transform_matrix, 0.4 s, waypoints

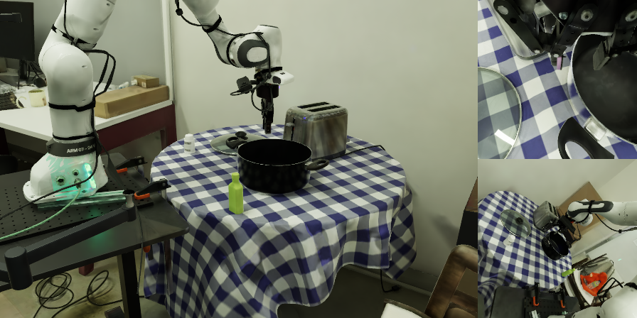R 624 -27 144, 0 0 -100, -45 -89 0, 46. Camera -207 -1185 609, 49 79 -38, 85 -53 0
matrix: 0.891 -0.454 -0.003 0.624 -0.454 -0.891 0.002 -0.027 -0.003 0.000 -1.000 0.144; gripper: 0.046

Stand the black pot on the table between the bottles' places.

matrix: 0.892 -0.453 -0.007 0.630 -0.453 -0.892 -0.002 -0.026 -0.005 0.005 -1.000 0.093
